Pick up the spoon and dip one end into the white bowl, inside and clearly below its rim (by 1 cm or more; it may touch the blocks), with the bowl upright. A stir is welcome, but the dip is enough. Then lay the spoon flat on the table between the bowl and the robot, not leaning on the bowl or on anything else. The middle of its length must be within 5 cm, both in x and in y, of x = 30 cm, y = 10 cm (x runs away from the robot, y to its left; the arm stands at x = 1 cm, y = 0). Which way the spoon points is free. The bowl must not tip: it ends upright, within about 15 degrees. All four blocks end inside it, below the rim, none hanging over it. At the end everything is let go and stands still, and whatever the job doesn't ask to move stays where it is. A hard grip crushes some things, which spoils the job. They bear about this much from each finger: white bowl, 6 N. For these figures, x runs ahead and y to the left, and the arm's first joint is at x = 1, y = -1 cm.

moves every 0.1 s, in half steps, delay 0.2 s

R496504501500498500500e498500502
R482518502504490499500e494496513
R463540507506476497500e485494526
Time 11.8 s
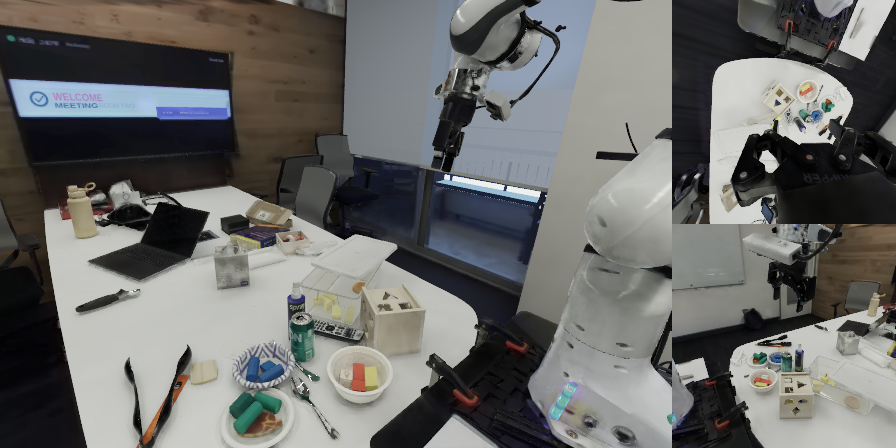C520 R561541441481597487448479417088e623454342

R439566510512460496500e471490544
R419594510515446494500e457488560
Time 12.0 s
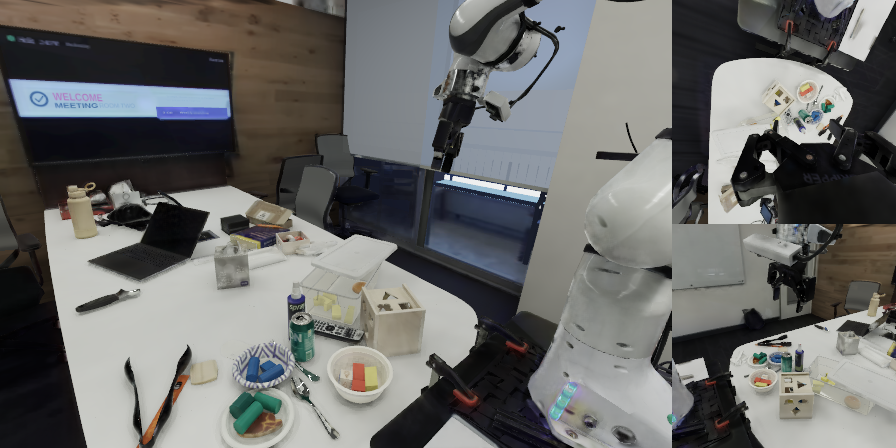C520 R560542441482597487449479416088e622454342

R404618506519432491500e441486572
R391638496523418491500e425488578
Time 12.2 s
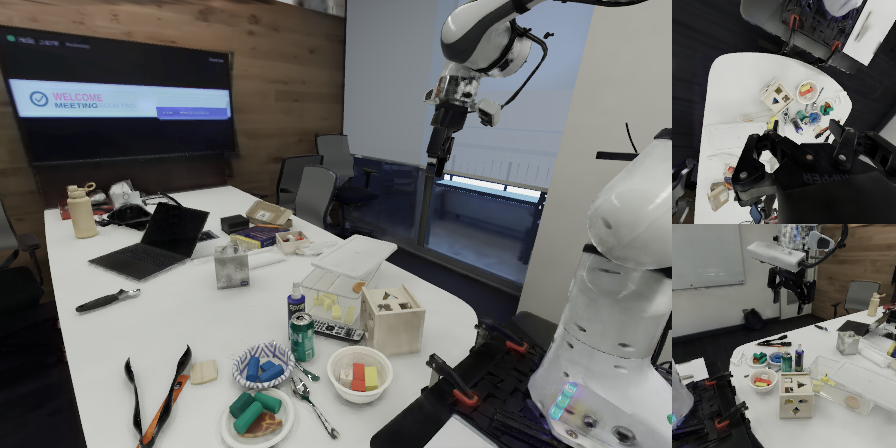C520 R555546441483598487458481411088e621454345

R383652483525406491500e408492580
R379664467527396490500e393496576
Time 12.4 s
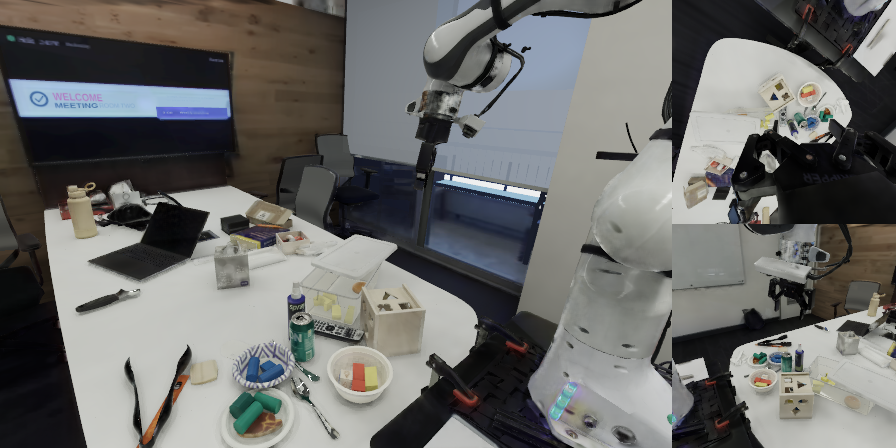C520 R548554440487599489474486405088e617453350

R381670451527386490500e378502568
R386674432527378490500e364510558
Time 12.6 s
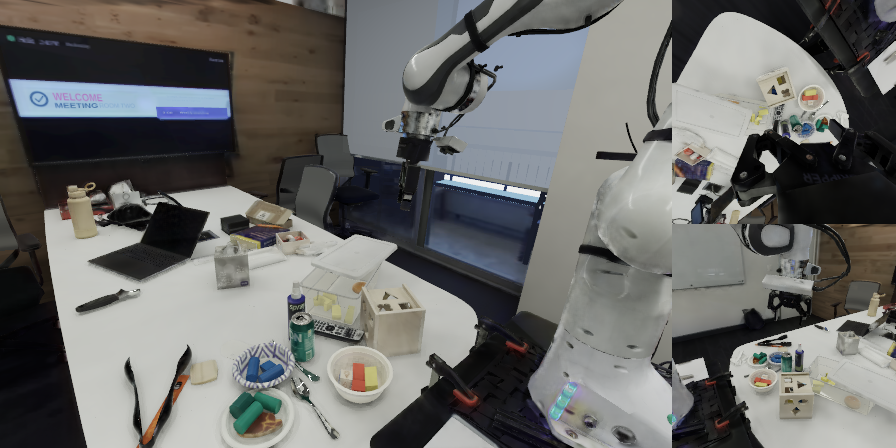C520 R538566438491599493497492400088e611452355

R396674415527372488500e354518543
R408670399527368490500e350528527
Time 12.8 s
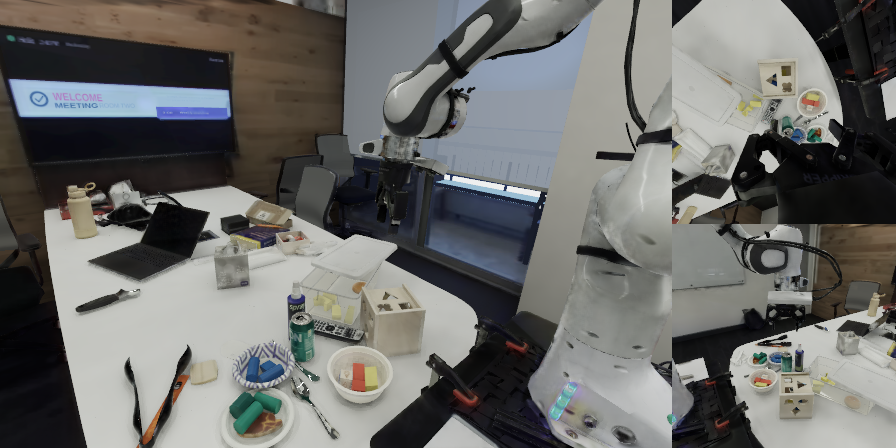C520 R529578433494600497526499403088e602452360

R423664387525366491500e348536510
R438654379525362493500e349544489
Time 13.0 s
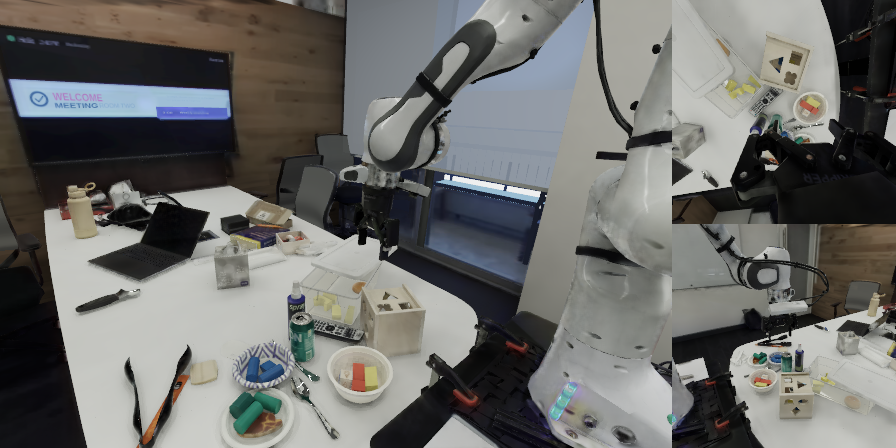C520 R521591425497600503555504417088e592453363

R455644373525362493500e351550469
R474630374523366493500e359556454
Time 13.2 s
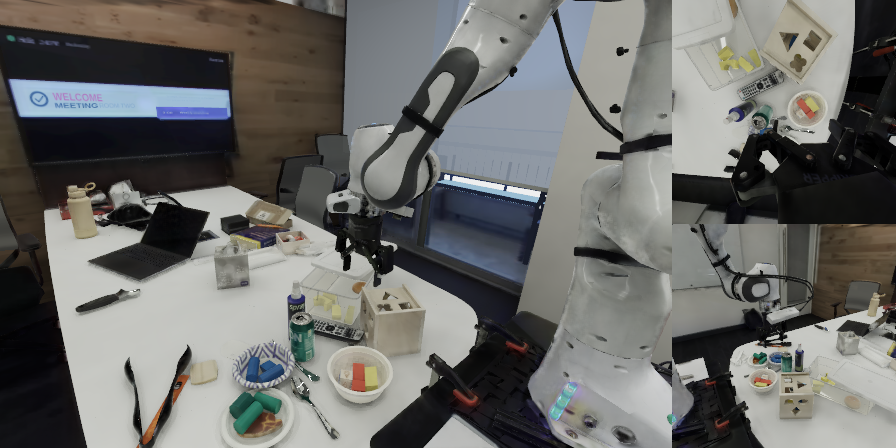C520 R515603416498600507579506440088e581455364

R491614386521376493500e374560444
R503596399519384493500e391560437
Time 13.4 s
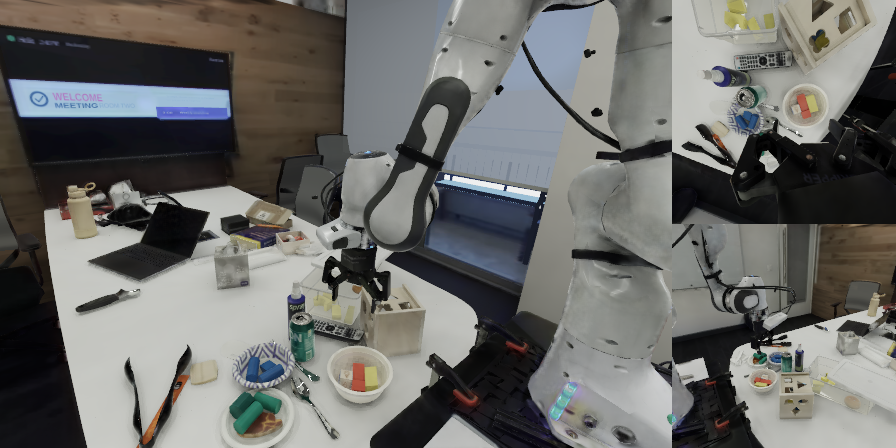C520 R511614404496599512596507472088e571459362

R513580412517396494500e409558437
R517564425516410496500e426554439
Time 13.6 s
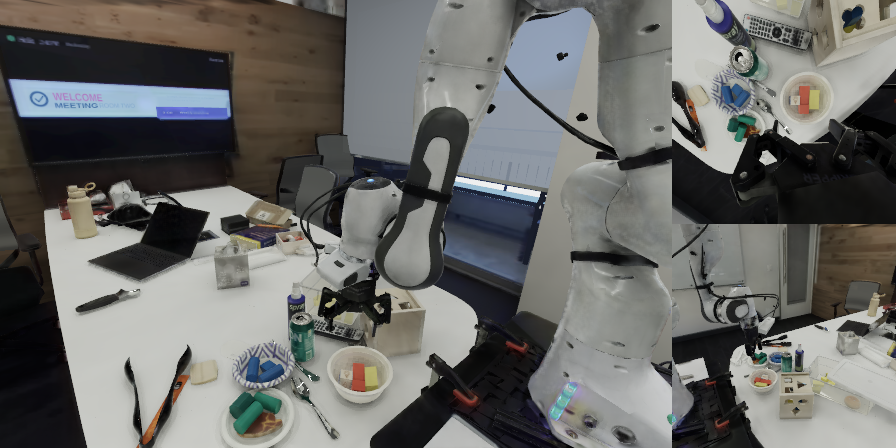C520 R510623394494599515600506504088e562463358

R516548437512424498500e442546445
R514534452510442499500e458538455
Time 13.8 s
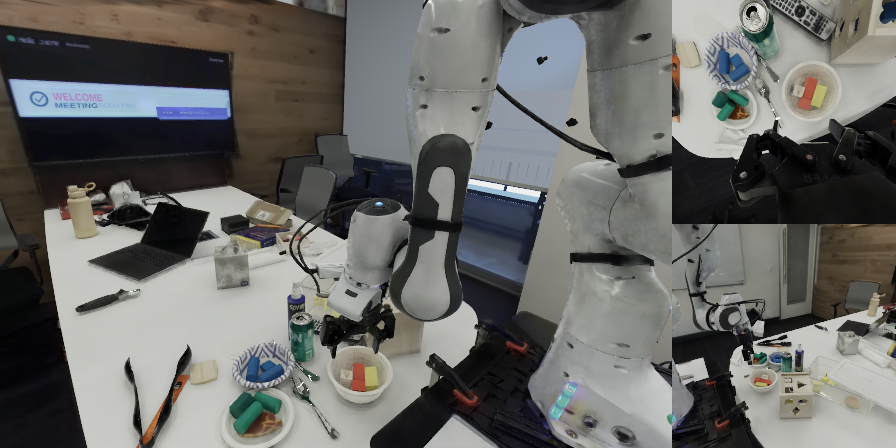C520 R512629386492598516595503530088e555467353

R511520472506460499500e472526469
R503508490504478501500e486514482
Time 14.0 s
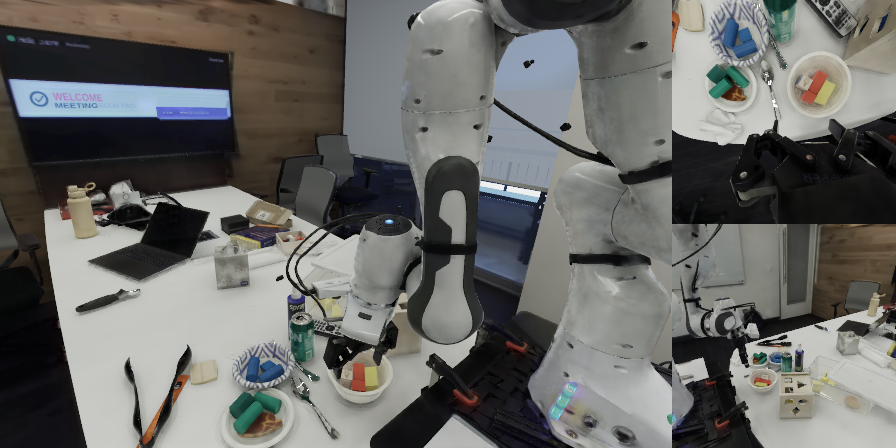C520 R513633380490598517588501548088e550470349

R498500500502486504500
R497496506502492504500
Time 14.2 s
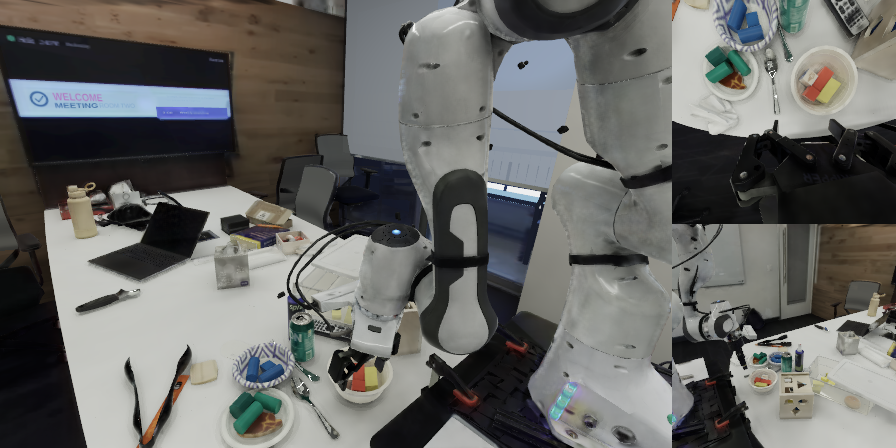C520 R514635378489598517583500556088e548472346

R497494506502494504500
R499494504
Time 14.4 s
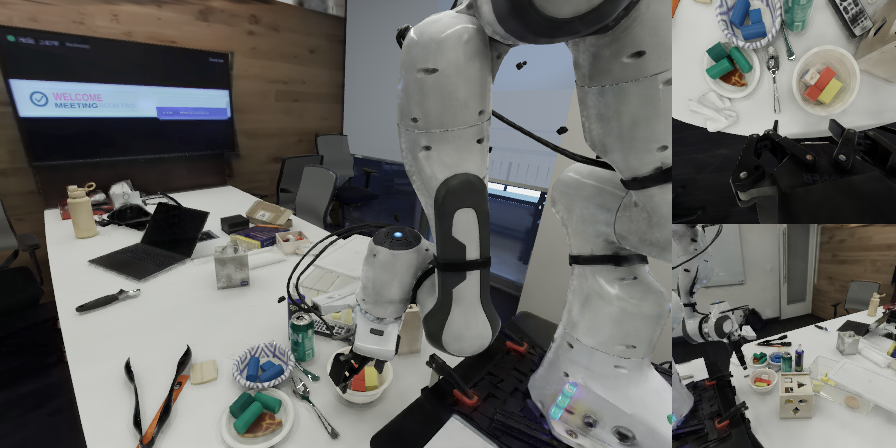C520 R514636378488598518582499558088e548473346

R498496502
hold
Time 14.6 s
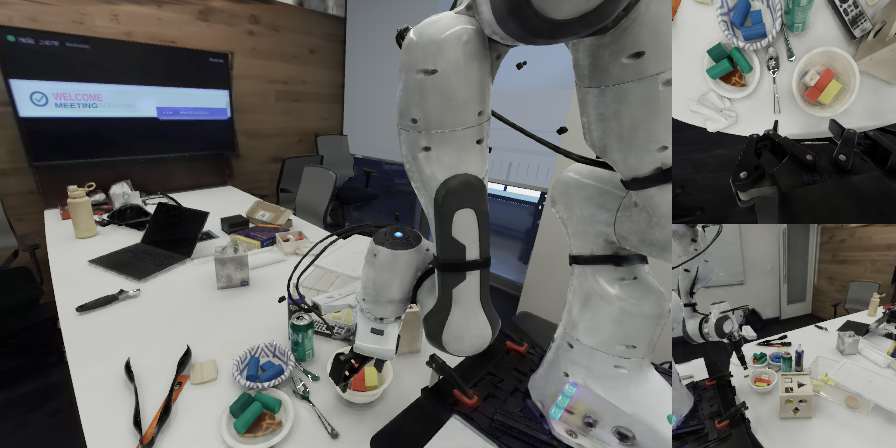C520 R514636378488598518581499558088e547473345

hold
hold
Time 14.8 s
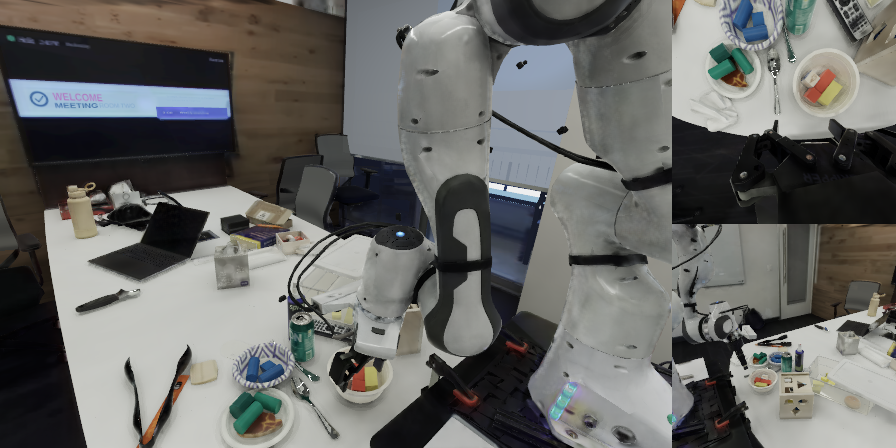C520 R514635378487597518581500559088e547473345

hold
hold
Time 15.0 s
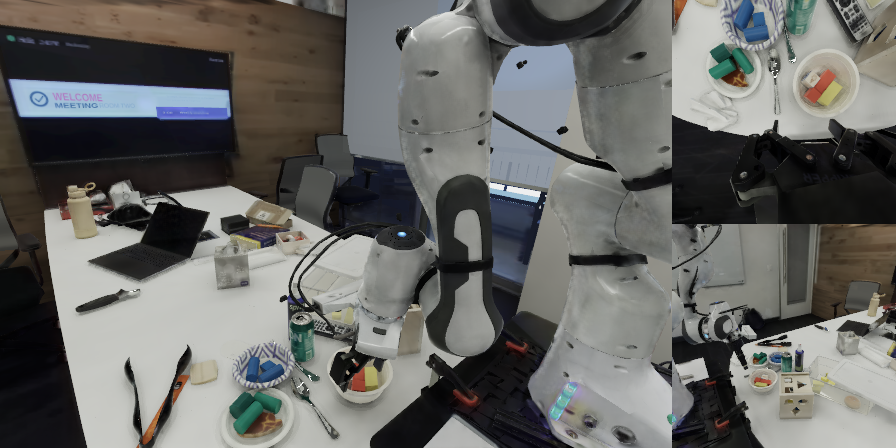C520 R514635378486597518580500560088e547473345

hold
R478516487500500498460
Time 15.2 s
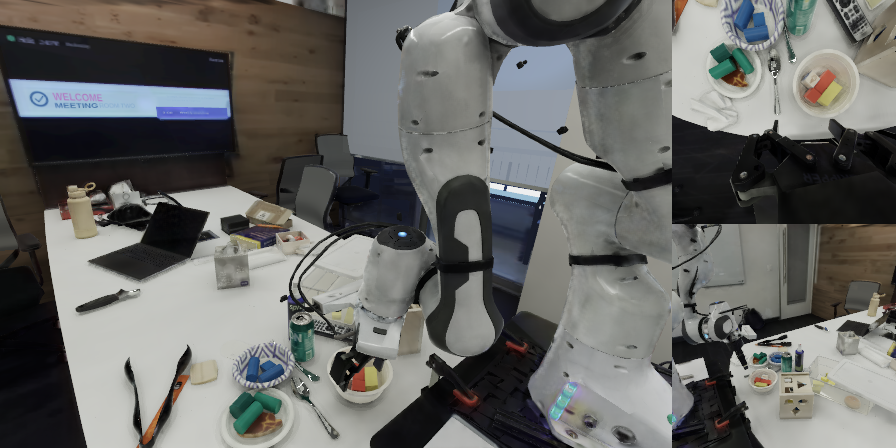C520 R514635378486597518580500560088e547473345

R454530474500500498460
R448536470498500498460
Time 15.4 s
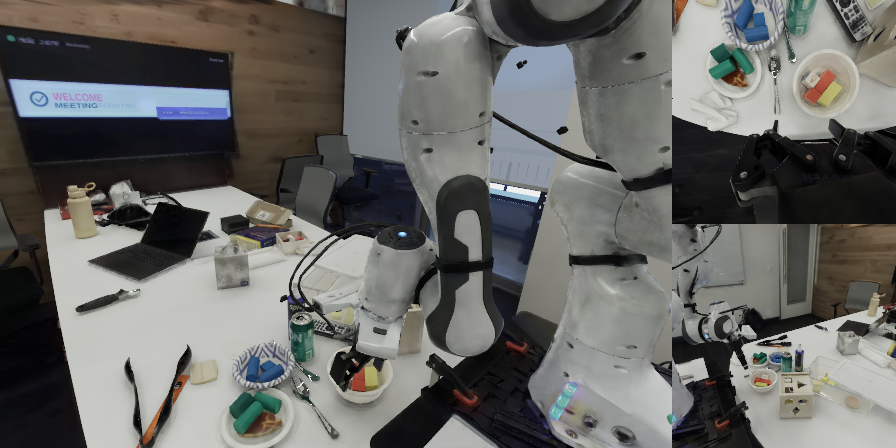C520 R514635378486597518580500560087e547474345

R448560470500502498463
R454578474500504498473
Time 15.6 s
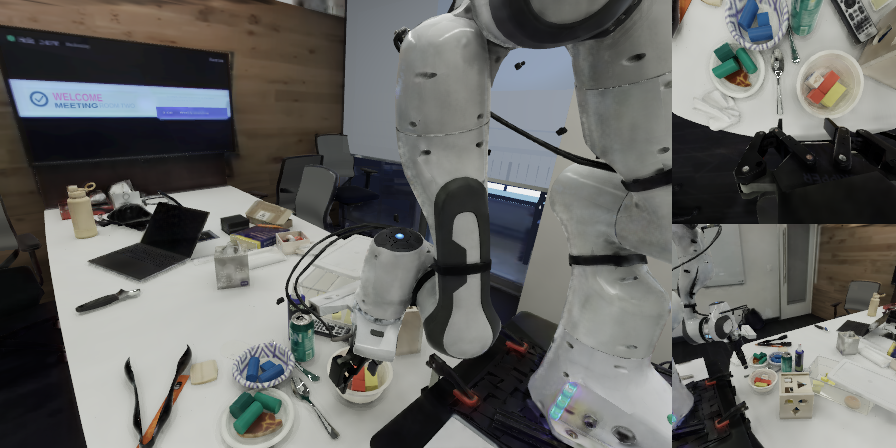C520 R511636377485597518579501561069e546475344

R459588477500504498483
R463594483500506498494
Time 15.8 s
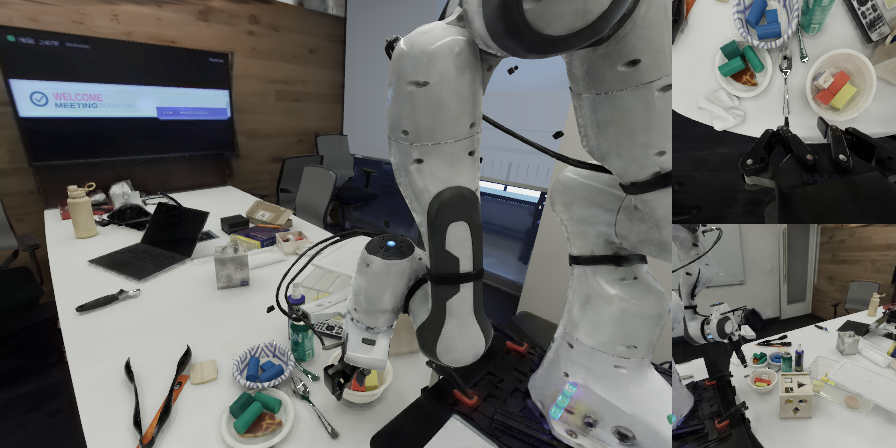C520 R508639374485597518578501562049e544477343

R470590490498506500500
R475580493498508500500
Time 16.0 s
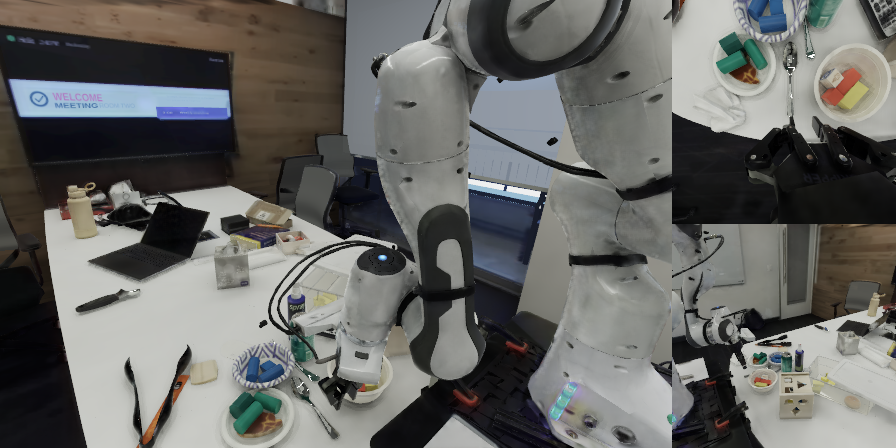C520 R506644373486597518578500563037e540482341

R479568497498508502500
R481556496498508502500
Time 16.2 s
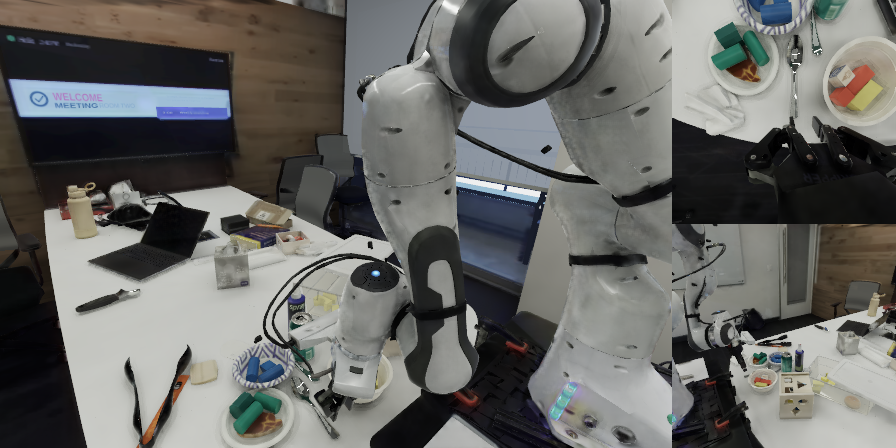C520 R504650372487597518577499564037e536488340

R483546494498508502500
R485538494496508502500
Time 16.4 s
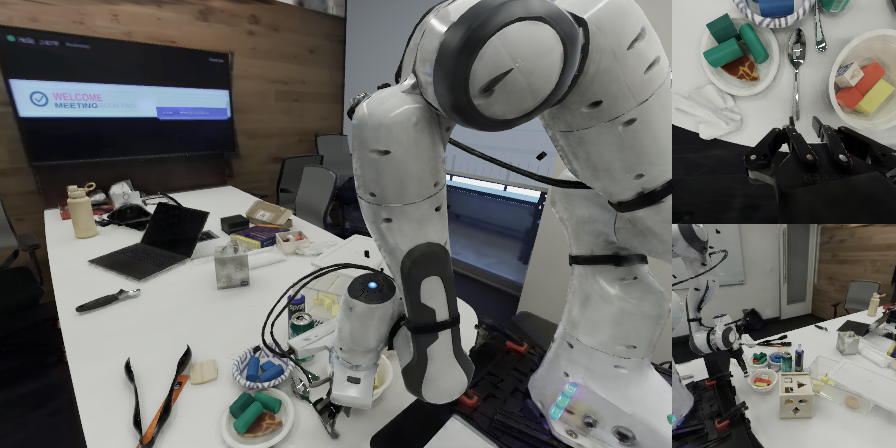C520 R504654372487597518577499564037e533492340

R487532494496508502500
R487528494496508502500
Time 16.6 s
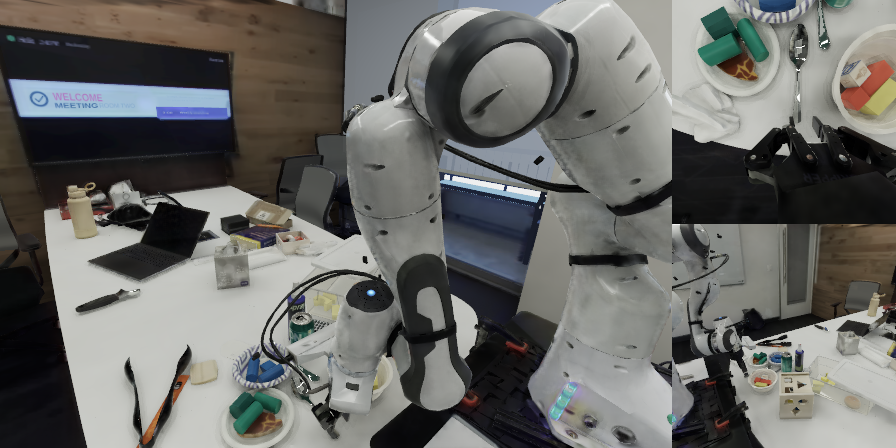C520 R503657372487597518577498564037e531495339

R489528495496510502500
R489524493496510502500
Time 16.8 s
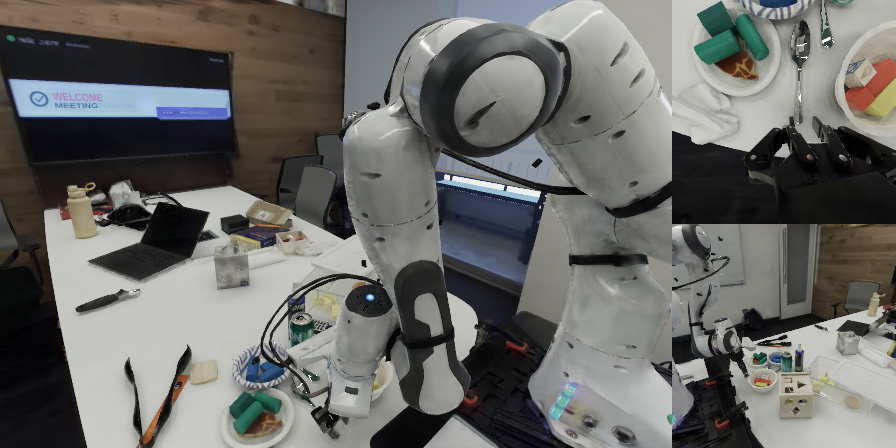C520 R503659372487597518577498564037e530497339

R491522493496510502500
R491518493496508502500
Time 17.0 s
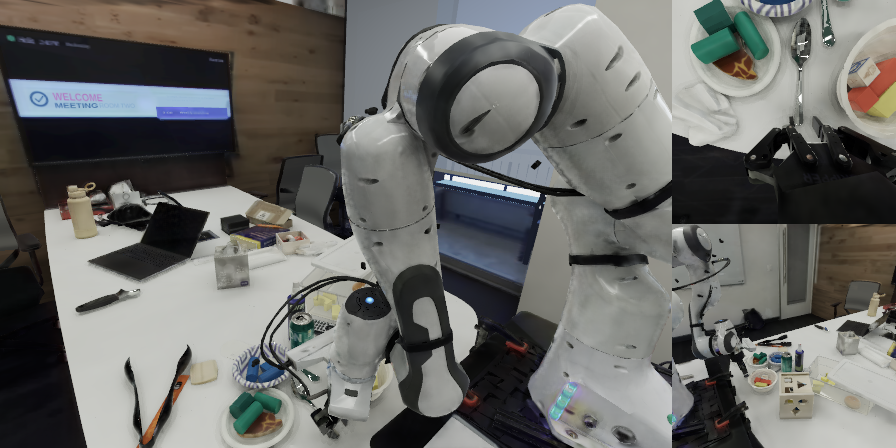C520 R503660372487597518577499564037e530498339

R491516493496508502500
R491514493496508502500
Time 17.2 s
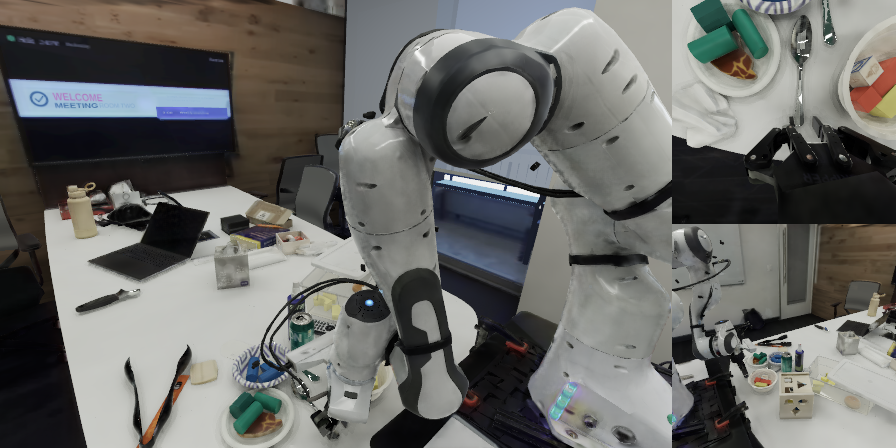C520 R503661372487597518577499564037e529499339

R491512493496508502500
R491510493496508501500
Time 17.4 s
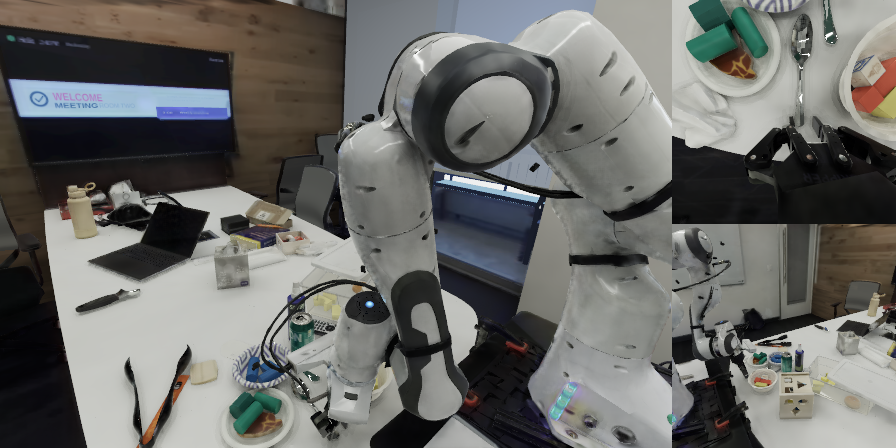C520 R503662372486597518577499564037e529500339

R491510493496510501500
R491508493498510500500
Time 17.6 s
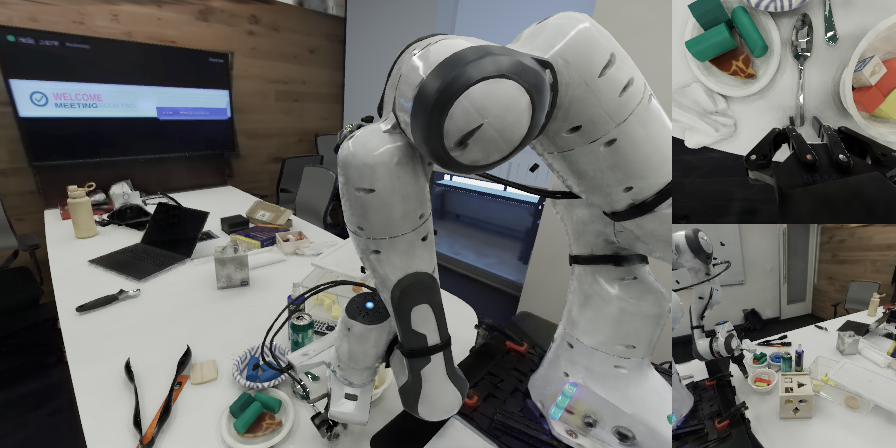C520 R503662372486597518577499564037e529500339

R493508493498508500500
R495508495498508500500
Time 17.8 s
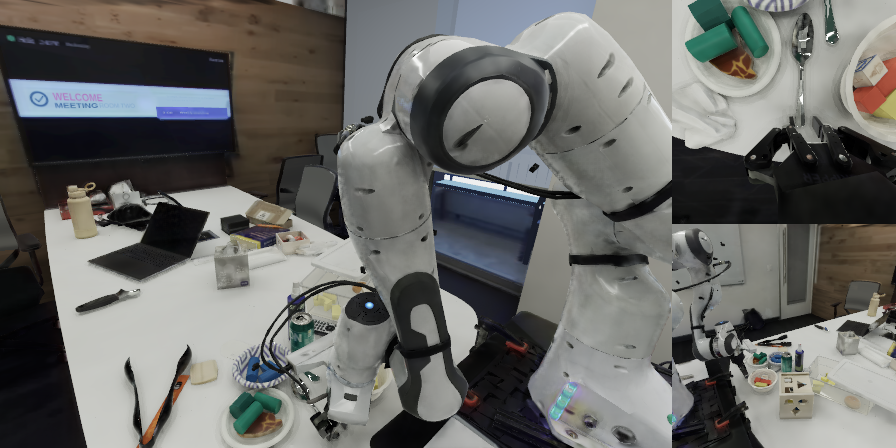C520 R503662372486597518577499564037e529501339

R498506496
hold
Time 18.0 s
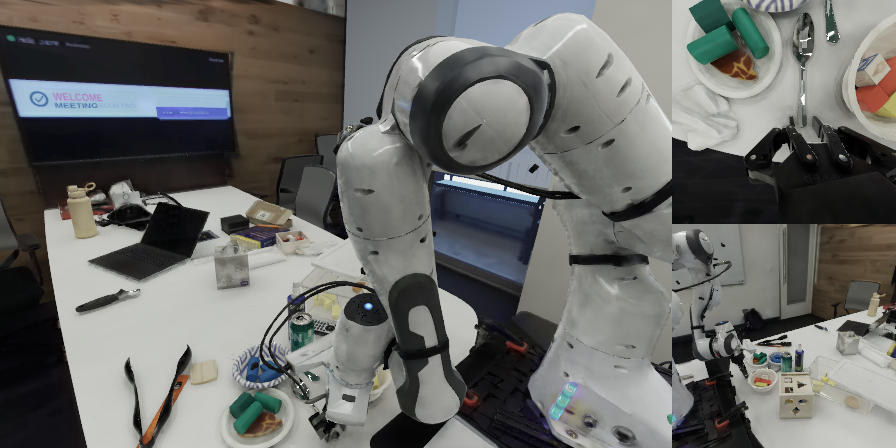C520 R502663371486597518578500562037e529501340

hold
hold
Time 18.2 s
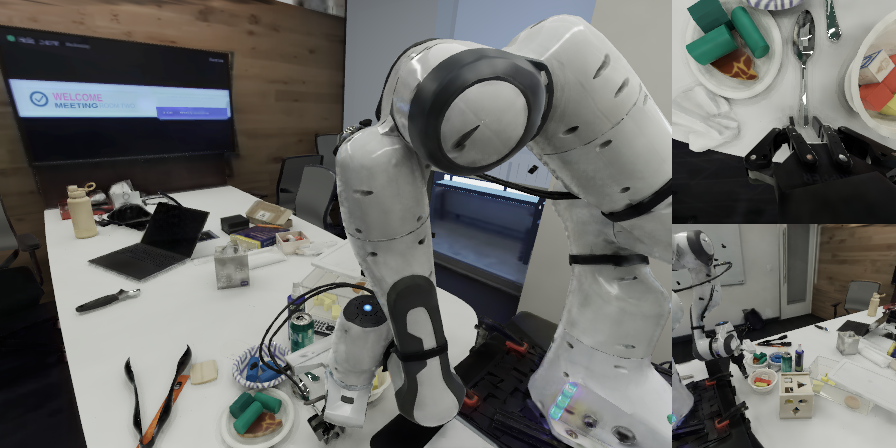C520 R502663371486597518579500561037e528501340

hold
hold
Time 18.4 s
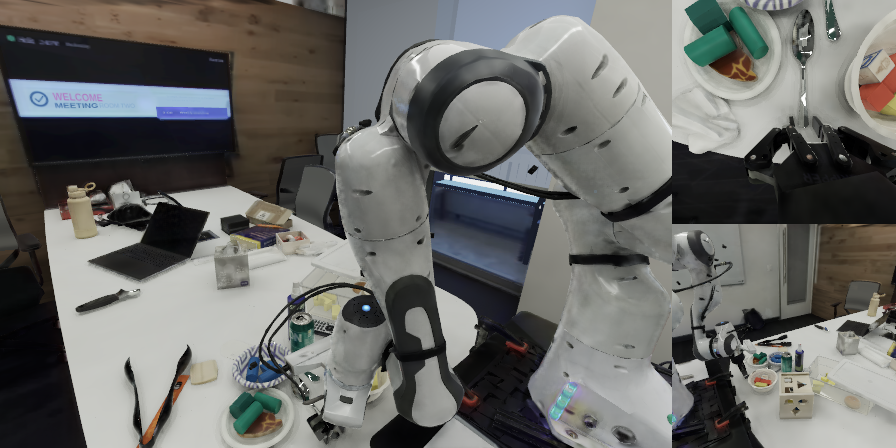C520 R502664371486597518580500561037e528501340

hold
R502498500500498500463
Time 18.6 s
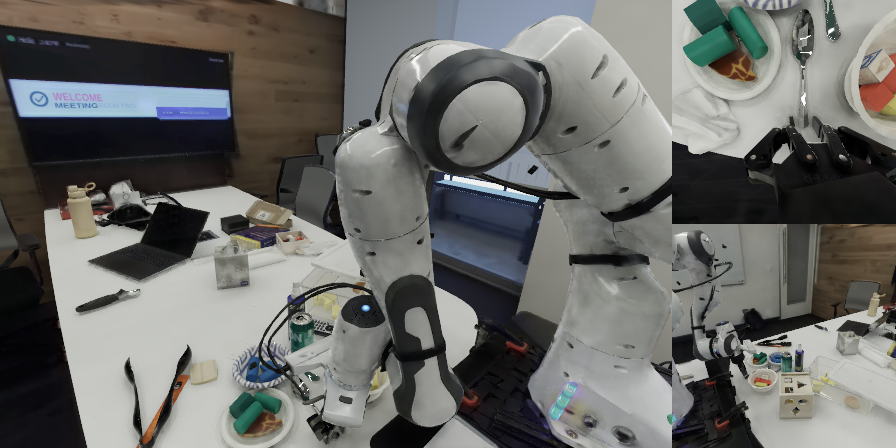C520 R502664371487598518580500560037e528501340

R502498500500498500463
R502498500500498500466
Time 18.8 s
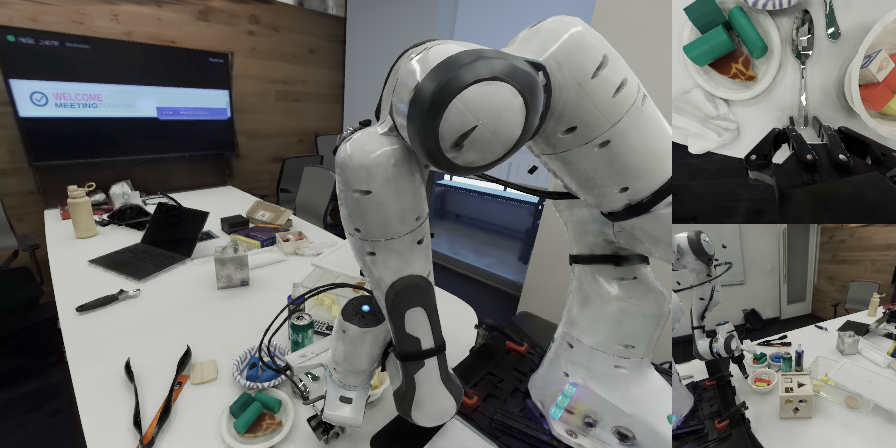C520 R502664371487598518580500560036e528501340

R502498500500498500476
R502498500500498500482
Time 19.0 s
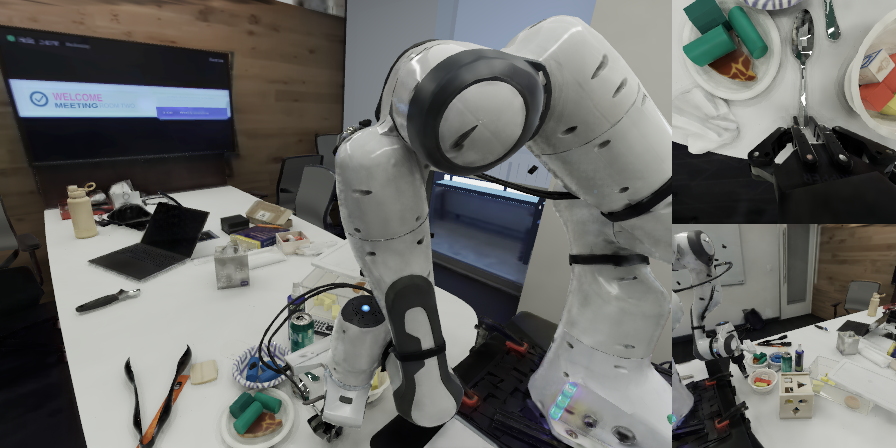C520 R502664371487598518580500560021e528501340

R502498500500498500482
R502498500500498500482
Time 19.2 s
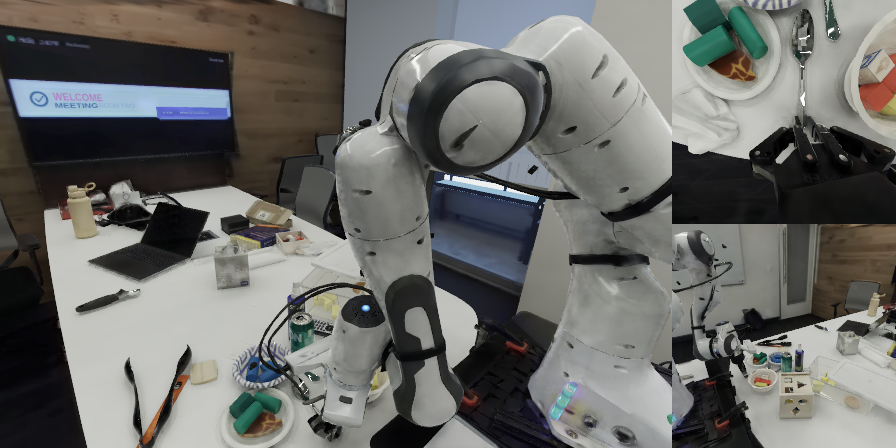C520 R502664371487598518580500560018e528501340

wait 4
R507486491
R512472484498500498490
R514448480496504497490
R511426478494508497490
